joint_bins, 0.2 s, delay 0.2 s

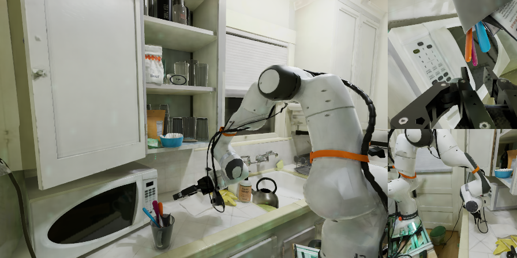R joints -45 18 10 -135 97 115 -121, 561 -134 164, 76 58 -29, -40 77 50, 26. Camera 179 560 541, 39 -91 -10, -92 -39 0

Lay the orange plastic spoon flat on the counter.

127 128 129 128 128 128 128 77
